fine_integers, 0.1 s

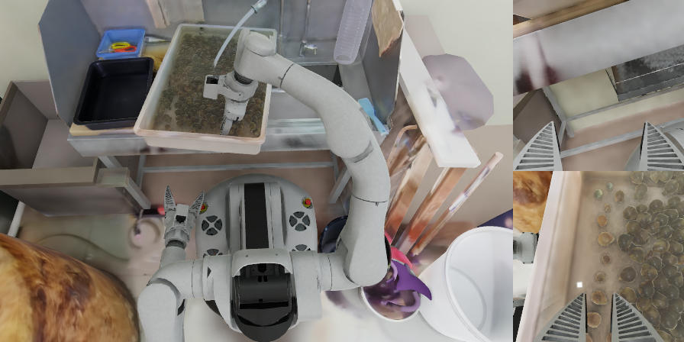R 472 99 867, -6 32 -95, 99 -9 -9, 35. L 364 261 647, 93 0 -36, -10 -96 -28, 119. Camera -128 17 1710, 47 -2 -88, -5 -100 0
47175,9920,86743,-21145,-19107,-2411,3484,36448,26126,64692,-24279,3633,-16726,11856

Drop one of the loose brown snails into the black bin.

47078,10041,86238,-21143,-19092,-2394,3413,36448,26126,64692,-24279,3633,-16726,11856
